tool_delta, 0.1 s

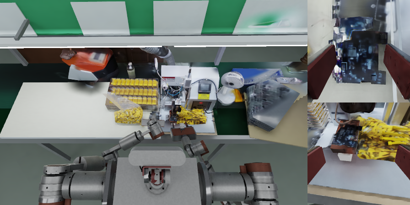R 160 1205 534, -8 57 82, 100 1 9, 84. L -21 1260 566, 2 93 38, 100 0 -6, 52. Camera 1302, -1 86 51, 100 2 0

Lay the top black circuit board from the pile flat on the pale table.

R500500500 L500500501500500500483
